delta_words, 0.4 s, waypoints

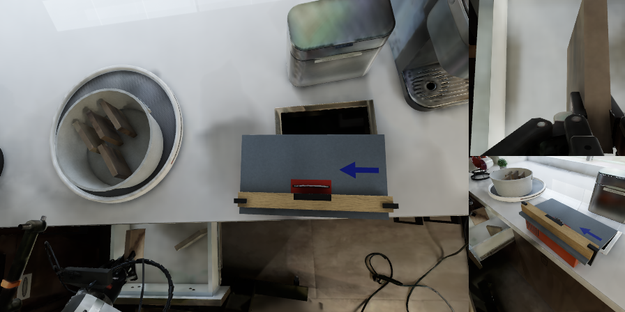R -486 917 -137, 5 81 58, 100 -5 -2, 17. Camera 881, -16 97 18, 99 16 0

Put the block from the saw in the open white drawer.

R left 6 down 36 near 10 tipnear 1 tipleft 1 close 17
